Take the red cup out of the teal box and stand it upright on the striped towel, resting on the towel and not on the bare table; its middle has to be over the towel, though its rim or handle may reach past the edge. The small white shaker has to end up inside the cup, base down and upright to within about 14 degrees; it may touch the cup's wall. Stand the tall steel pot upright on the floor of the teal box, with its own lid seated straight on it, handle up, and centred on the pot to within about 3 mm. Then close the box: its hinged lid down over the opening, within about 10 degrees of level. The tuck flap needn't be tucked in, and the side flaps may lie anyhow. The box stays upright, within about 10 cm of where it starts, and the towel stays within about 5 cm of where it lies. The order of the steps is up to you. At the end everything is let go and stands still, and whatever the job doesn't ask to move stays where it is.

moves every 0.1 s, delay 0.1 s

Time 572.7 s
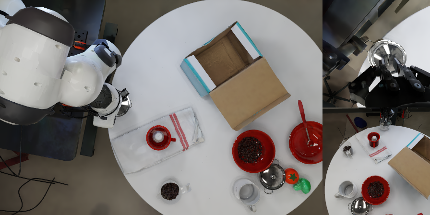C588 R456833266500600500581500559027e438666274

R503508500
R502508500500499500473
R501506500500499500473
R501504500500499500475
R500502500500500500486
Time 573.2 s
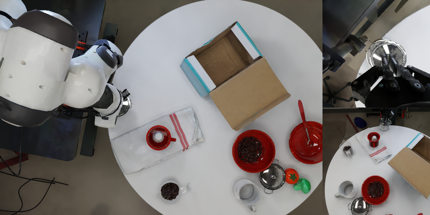C588 R457835266500600500580500560009e440667273

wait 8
R499495499500499500498
R499490500
R497490499500492500498
R495489499500487500498
R491490499500481500498
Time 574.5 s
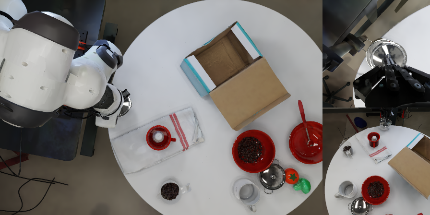C588 R457835266500600500579500562003e440668273

R488491499500477501498
R488491498500478500498
R489491497499481500498
R492491497499487500498
R494491498499491500498
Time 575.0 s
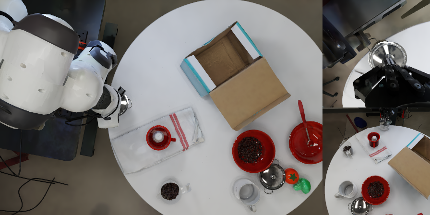C588 R455835267500600501564500577002e439668272

R497491498499494500498
R497491498499496500498
R497491498499496500498
R497491498499497500498
R497491498
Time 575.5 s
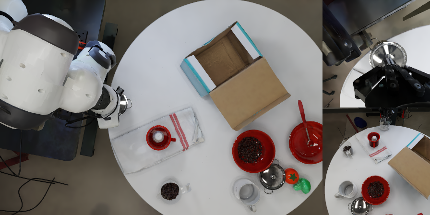C588 R454835266500600501560500580002e439667272

R498493499
R499495501
R499498502
hold
R499502501
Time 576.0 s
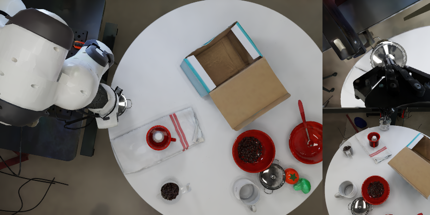C588 R454832266500600499558500581002e437665273

R500502500
R500502499
R501502499
R502502499
R502501499
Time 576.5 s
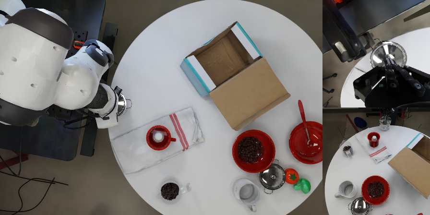C588 R453832266500600500558500581002e437665274

R502501499
R502501499
R501501500
hold
hold
hold
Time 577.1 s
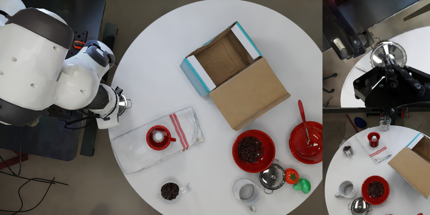C588 R454832266500600500559500581002e437665274

hold
R500503501
R501504501
R501506501
R501508501
R501510501
R501511501
R501509501
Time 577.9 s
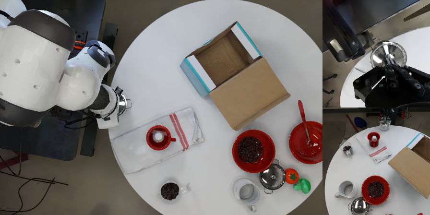C588 R454834266499600500559500581002e438666273

R502507500
R502504499
R502503499
R502502499
R502502499
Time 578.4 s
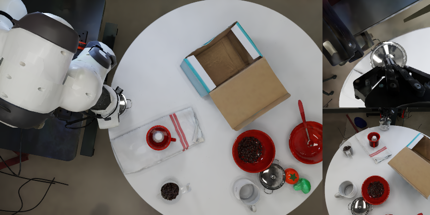C588 R454835266498600501559500581002e439667272

R502502499
R501502500
hold
hold
hold
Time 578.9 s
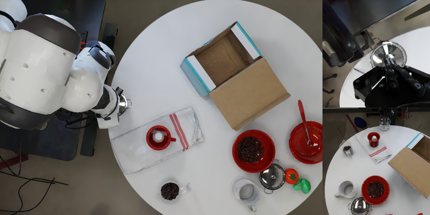C588 R454835266499600500559501581002e440668272

hold
hold
R500500501501500500518
R500500501501500500518
R500500501501500500517
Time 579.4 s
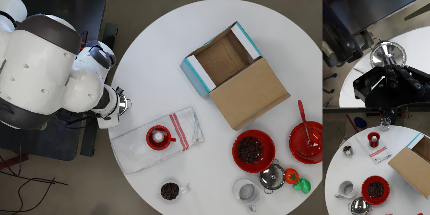C588 R454835266500600500559500581008e440668272

R500500499500500500507
hold
hold
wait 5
R500488499500499500500
R501477500
